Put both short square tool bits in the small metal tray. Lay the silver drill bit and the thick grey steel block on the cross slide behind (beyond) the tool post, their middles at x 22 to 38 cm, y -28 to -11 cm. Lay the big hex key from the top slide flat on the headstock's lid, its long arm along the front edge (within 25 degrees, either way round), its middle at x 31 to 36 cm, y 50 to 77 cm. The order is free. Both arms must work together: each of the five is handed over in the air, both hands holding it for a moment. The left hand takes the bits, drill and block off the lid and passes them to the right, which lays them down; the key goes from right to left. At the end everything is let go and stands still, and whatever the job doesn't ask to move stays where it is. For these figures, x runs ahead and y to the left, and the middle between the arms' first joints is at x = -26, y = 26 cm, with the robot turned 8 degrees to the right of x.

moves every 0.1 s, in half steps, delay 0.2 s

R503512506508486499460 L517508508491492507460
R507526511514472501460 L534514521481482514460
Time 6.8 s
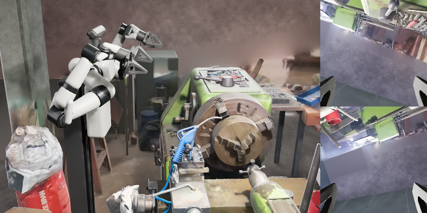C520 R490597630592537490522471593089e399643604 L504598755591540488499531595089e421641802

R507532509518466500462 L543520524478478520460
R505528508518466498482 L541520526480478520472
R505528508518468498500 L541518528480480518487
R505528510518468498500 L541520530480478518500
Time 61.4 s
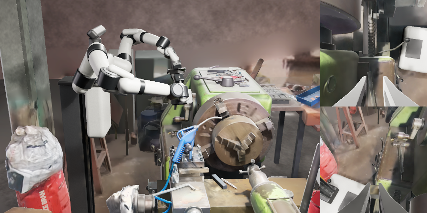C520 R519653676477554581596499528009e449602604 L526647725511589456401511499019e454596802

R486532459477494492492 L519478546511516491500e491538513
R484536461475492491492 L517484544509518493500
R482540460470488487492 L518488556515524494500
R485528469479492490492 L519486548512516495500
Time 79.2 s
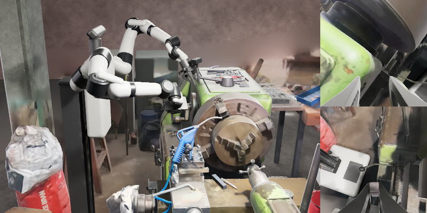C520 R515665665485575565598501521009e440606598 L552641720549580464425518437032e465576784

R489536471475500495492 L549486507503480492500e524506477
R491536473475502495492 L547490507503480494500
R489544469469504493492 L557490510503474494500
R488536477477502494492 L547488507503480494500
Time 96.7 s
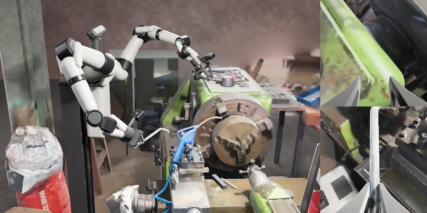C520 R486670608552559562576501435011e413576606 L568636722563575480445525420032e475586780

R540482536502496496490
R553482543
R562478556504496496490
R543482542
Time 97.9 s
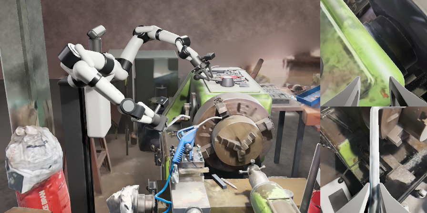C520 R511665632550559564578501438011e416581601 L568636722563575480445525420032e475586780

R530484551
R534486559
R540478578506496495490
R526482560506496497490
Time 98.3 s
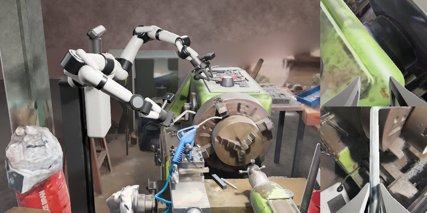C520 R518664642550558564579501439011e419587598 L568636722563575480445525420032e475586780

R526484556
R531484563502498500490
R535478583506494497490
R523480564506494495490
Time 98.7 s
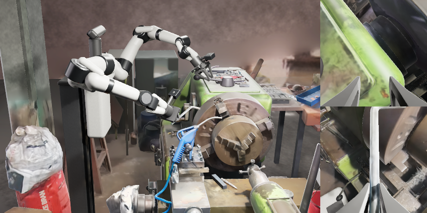C520 R524663652549558565579501439011e424595595 L568636722563575480445525420032e475586780

R520482560504496496490
R527484564
R533476581504496496490
R524478560504496496490e539532508
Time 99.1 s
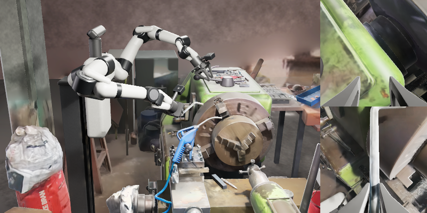C520 R529661664548557566580502440011e430606594 L568636722563575480445525420032e475586780

R524480556504496496490e542524514
R532482557
R532478575504496496490
R522480558504496496490
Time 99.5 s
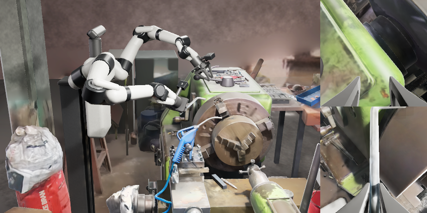C520 R534659675548557567581501441011e439615596 L568636722563575480445525420032e475586780

R520488554
R528488559500498500490
R530482575504494498490
R520480558504496496490
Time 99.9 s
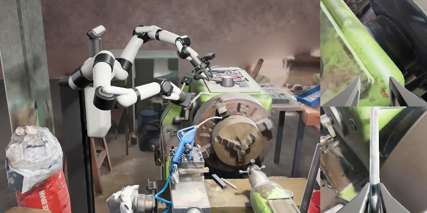C520 R540657686548556568581501442011e449622601 L568636722563575480445525420032e475586780

R520480552
R524478556500498500490
R523472562
R516472555502496498490
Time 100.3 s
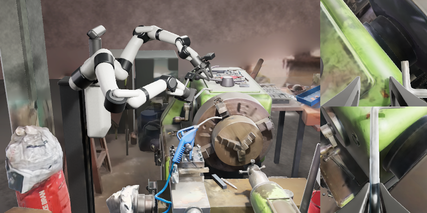C520 R545655697548555568582501442011e458626607 L568636722563575480445525420032e475586780

R505450528
R497426508
R498440502
R500466504501498494490e502496500
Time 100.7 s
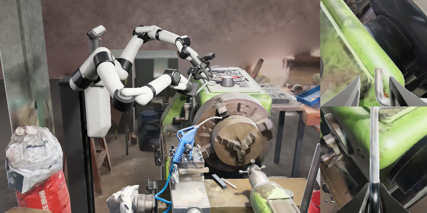C520 R546648703546556569582502444011e464626612 L568636722563575480445525420032e475586780

R495496507e500508500
R496496504
R497492506
R497490506
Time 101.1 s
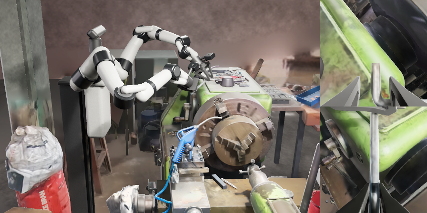C520 R547645702547556569582500443011e464624612 L568636722563575480445525420032e475586780

R497492506
R496494504
R498498502
hold
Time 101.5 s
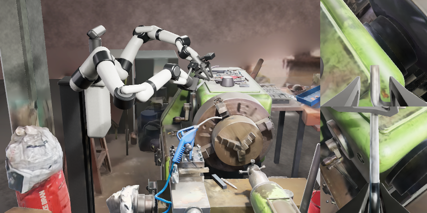C520 R547644703547555569583500444011e464625612 L568636722563575480445525420032e475586780

hold
hold
L502504502
L502506502
L502504500
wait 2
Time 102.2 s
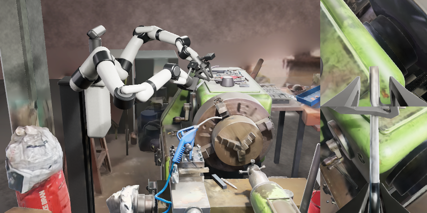C520 R546644703547555569583500444011e464625612 L568637722563575480445525420033e475587780

hold
L500500500500500498467
L500500500500500500467
L500500502500500500482
L500500500500500500489
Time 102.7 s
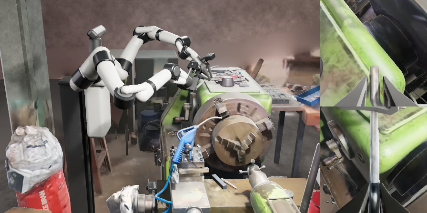C520 R546644703547555569583500444011e464625612 L568637722563575480445525420011e475587780

L500500500500500500489
L500500500500500500489
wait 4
R500500500500500500524
R500500500500500500524
R500500500500500500519
hold
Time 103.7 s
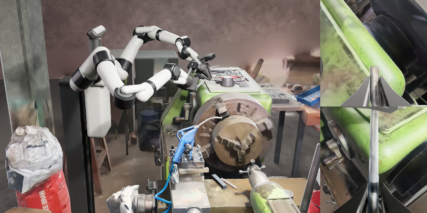C520 R546643703547555569583500444031e464625612 L568637722563575480445525420011e475587780

hold
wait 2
R490492485 L515490525
R481480472 L531478547
R487482475 L524478540
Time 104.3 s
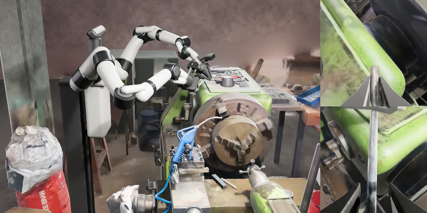C520 R546643703546555570583500444033e463624611 L569637723563575480445526421011e475587780

R489488475 L516474541496492498490
R483484476 L512478553494488499490
R485480469 L516480571492484499490e489522525
R487486471 L514482575492482501490e489526527
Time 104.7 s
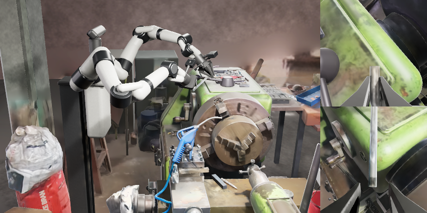C520 R542638698547554570583500445033e460621608 L573635733564575482448524418011e474588782

R486488477 L510488571490482501490
R486488479 L508492572492482501490
R492494485 L505492550494488501490
R497498492 L504492554494486501490
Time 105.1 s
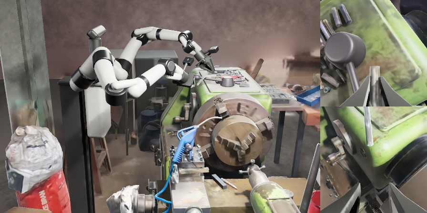C520 R540635694547555569583500444033e456618605 L576632747565575486458519411011e471591787

L505492564492482501490
L506490580490478501490
L504492554494484501490
L503490550494484501490e497518508
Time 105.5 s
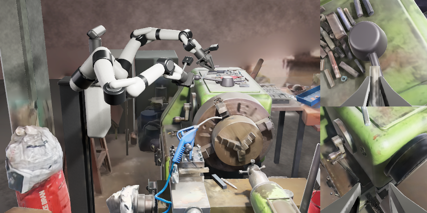C520 R539635693547555569583500444033e455617604 L577632759566575490468515406011e470593789

Re496486498 L503490562492482503490e497520508
Re496484498 L506492578490478501490
L501500552494486501490
L501500550494486503490
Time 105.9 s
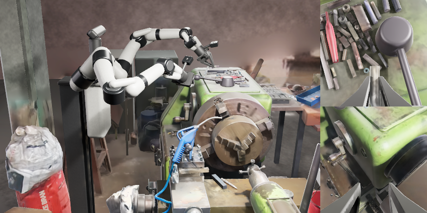C520 R539634693547554570583499444033e455616603 L578630771566575494479511403011e469596791

L501500564492482503490
L504496578492480501490
L501496546494488501490
L499502546494488501490
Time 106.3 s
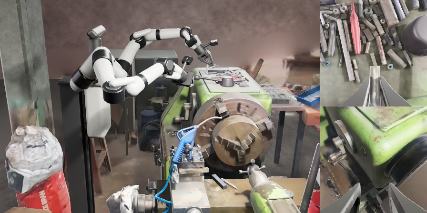C520 R539635693547554570583500444033e455616603 L578631784565576499491507401011e469597792

L498508557492486501490
Re498486500 L498512575490482501490
Re498486500 L497510547492490503490
L497526530494494501490
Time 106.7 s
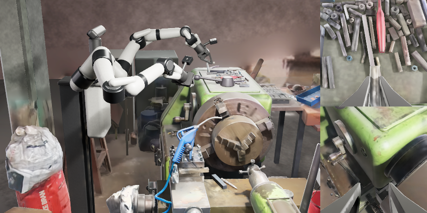C520 R539635693547554570583500444033e455615603 L578632796565576504501504400011e468599793

L497544532494494501490e497534510
L496552541494492501490e497536510
L495556525496494500490
L500542504
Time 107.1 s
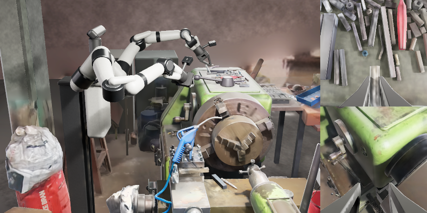C520 R539635693547555569583500444033e454614603 L577640803563577505506501400011e468602794

L502532496
L502522496
Re498486500 L502512498
Re498486500 L502508498
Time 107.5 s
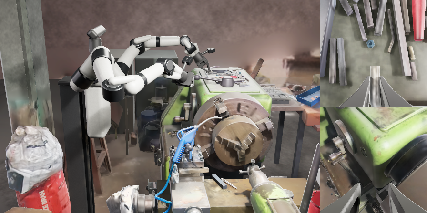C520 R539635693547555570583500444033e454613603 L577648803563578504506500400011e467607795

L504506498e498492502
L502508498e498490502
L500508498
L506500495
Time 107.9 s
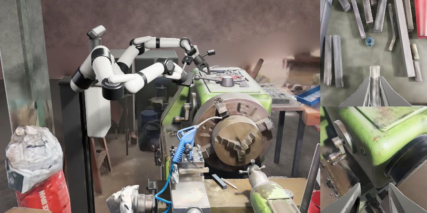C520 R539634693547555569583499444033e454612603 L577653804562578505506501400011e467607796

L504502496
L502502496
hold
hold
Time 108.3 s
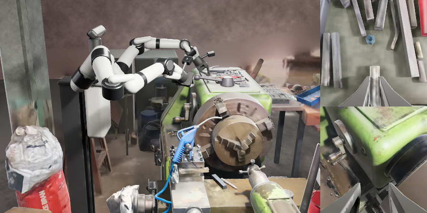C520 R539635693547555569583500444033e454612603 L577653803564577504506500400011e467607796

hold
L502496498
hold
hold
L500498500500500500516
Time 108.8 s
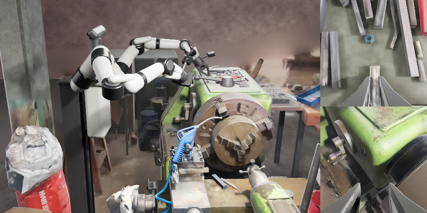C520 R539635693547555569583500444033e454612603 L577653803564577504506500400011e467607796

L500500500500500500516
L500500500500500500513
hold
hold
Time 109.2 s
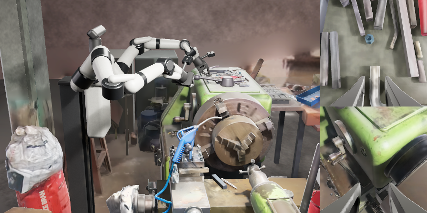C520 R539635693547555569583500444033e454612603 L577653803564577504506500400024e467607796

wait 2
L496480500
L492458499
L478440498499500506500
L467434495499502512500
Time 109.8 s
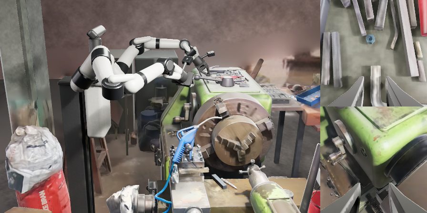C520 R539635693547555569583500444033e454612603 L576650804563577504507500400024e466606796

L453434497500500516500
L444436500500500520500
L466460502499500512500
L492482503
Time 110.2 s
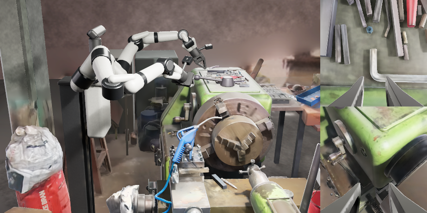C520 R539635693547555569583500444033e454612603 L567638802553585503506500400024e465601796

L499504508
L499506506
L499506506
L499508506
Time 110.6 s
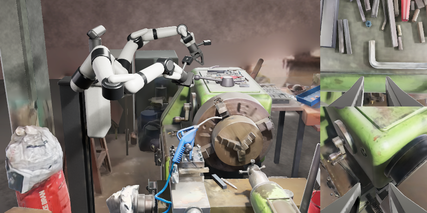C520 R539635693547555569583500444033e454612603 L566635802553585503505500400024e464599796

L498506504
hold
hold
hold
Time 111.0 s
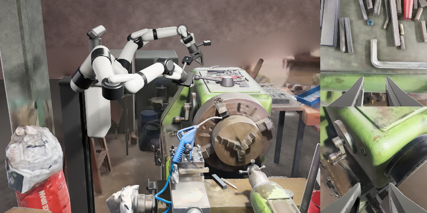C520 R539635693547555569583500444033e454612603 L566636802552585503506500400024e464599796

hold
hold
hold
hold
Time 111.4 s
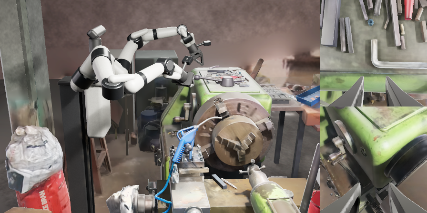C520 R539635693547555569583500444033e454612603 L566636803552585503506500400024e464599796

hold
hold
hold
hold
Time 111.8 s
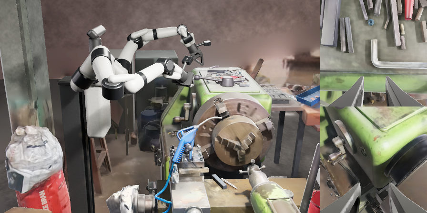C520 R539635693547555569583500444033e454612603 L566636803552585503506500400024e464599796

hold
hold
hold
hold
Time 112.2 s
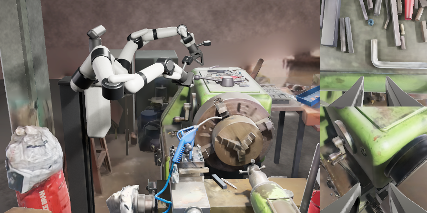C520 R539635693547555569583500444033e454612603 L566636803552585503506500400024e464599796

done
